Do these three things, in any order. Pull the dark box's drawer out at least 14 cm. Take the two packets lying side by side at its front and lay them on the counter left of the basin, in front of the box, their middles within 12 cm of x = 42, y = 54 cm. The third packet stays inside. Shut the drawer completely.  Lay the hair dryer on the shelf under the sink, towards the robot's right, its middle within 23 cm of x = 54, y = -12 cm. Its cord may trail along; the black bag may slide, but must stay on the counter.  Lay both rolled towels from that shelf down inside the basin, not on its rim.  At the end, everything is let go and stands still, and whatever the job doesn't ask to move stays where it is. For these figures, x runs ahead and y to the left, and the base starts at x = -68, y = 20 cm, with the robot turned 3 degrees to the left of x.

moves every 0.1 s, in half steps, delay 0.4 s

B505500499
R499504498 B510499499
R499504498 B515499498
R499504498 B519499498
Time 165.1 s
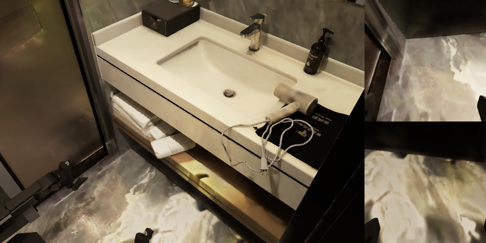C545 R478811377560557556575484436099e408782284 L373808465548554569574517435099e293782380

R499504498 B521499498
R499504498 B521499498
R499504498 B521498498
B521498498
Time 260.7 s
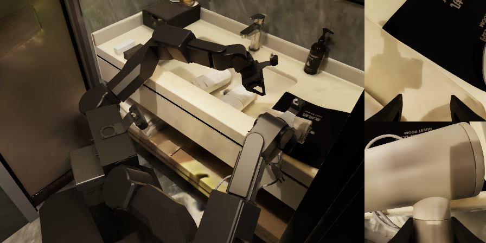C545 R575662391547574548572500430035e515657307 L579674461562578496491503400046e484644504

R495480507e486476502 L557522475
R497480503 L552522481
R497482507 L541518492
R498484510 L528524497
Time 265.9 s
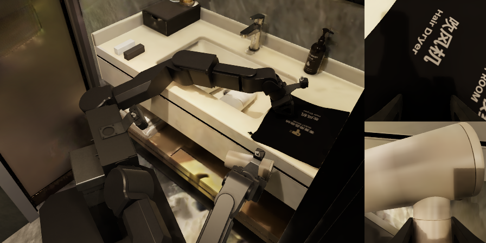C545 R555699379539573556581501442035e496683287 L601687448563578495492500400046e501656484

R469564506501494503490 L498510499
R470568509503494499490 L498510499
R460592506501492507490e479508493 L498510499
R463568505499492506490e485498495 L498510499
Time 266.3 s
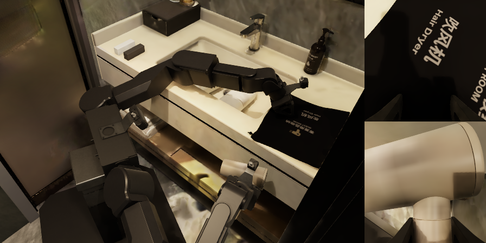C545 R552710379538572558583500444035e493687285 L601687448563578495492500400046e501656484

R466560502498494504490 L498510499
R471554507503494497490 L498510499
R459582504500494504490 L498510499
R459566504499494508490 L498510499
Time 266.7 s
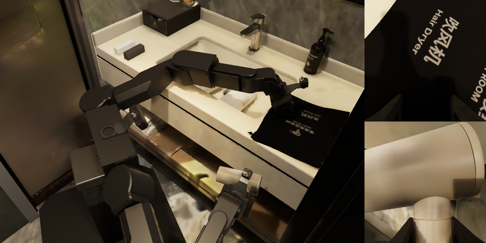C545 R550723380536572559585501447035e492689285 L601687448563578495492500400046e501656484

R460558506501494507490 L498510499
R465560509504492500490 L498510499
R456586507501492507490e516482507 L498510499
R462562503499496508490e515480506 L498510499
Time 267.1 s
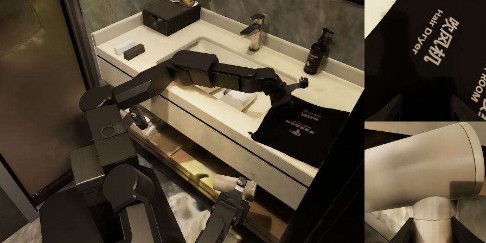C545 R549732380538570560585499448035e492688285 L601687448563578495492500400046e501656484

R467556505498494505490 L498510499
R473548521504490495490 L498510499
R463576514500490504490 L498510499
R462562507499492508490 L498510499
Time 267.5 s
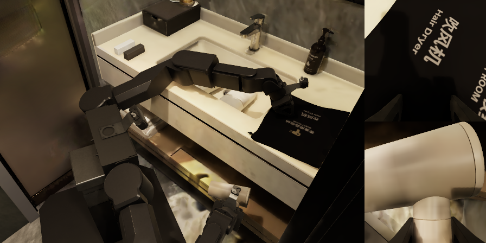C545 R546745380536569563586500450035e494687286 L601687448563578495492500400046e501656484

R473556506500494504490 L498510499
R479560508 L498510499
R466584507498492505490 L498510499
R467562505499492508490 L498510499
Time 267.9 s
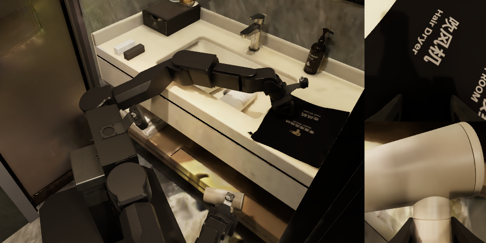C545 R542755382535568565588500453035e499686288 L601687448563578495492500400046e501656484

R476554514499496506490 L498510499
R487558525 L499510497
R472578534499494506490e559556539 L498510499
R467554525499492508490e524550515 L498510499
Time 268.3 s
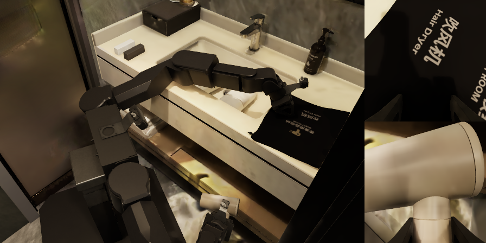C545 R539768383533567566590500456035e509688293 L601687448563578495492500400046e501656484

R490536533503502503490e524550519 L498510499
R513528554503508499490 L498510499
R506532579504502502490 L498510499
R486518562505496504490 L498510499
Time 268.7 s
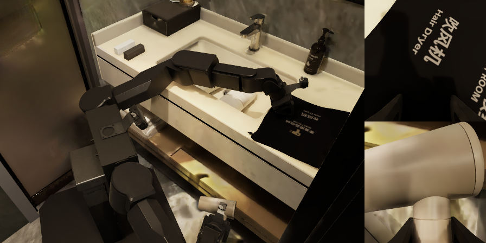C545 R538778387532567567590500456035e519692300 L601687448563578495492500400046e501656484

R493508551502502505490 L498510499
R510504552498510504490 L498510499
R511498584504504502490 L498510499
R492496573507498505490 L498510499
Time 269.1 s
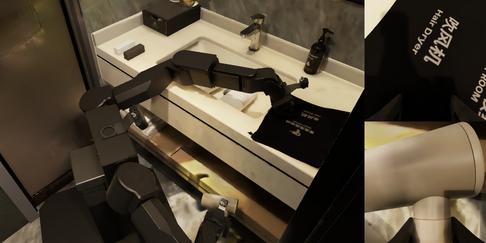C545 R542784396537566565588499452035e527702307 L601687448563578495492500400046e501656484

R498496558503502503490e520536535 L498510499
R513502554499510502490e519538541 L498510499
R516500577504508502490 L498510499
R494498567505500504490 L498510499
